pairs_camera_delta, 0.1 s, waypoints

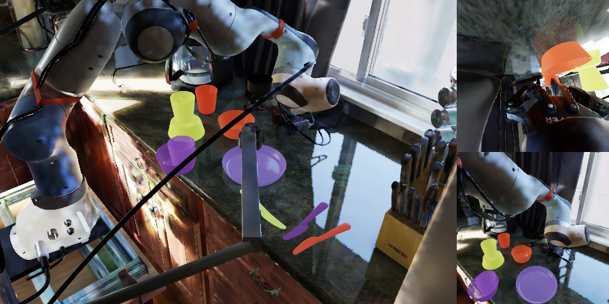R 75 -144 1300, -56 3 83, -82 14 -55, 34. Camera 746, 0 -80 -60

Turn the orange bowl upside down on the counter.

position x=-5 y=+28 z=+29 rotation rx=-0.4 ry=+0.3 rz=-0.3 grip=+1
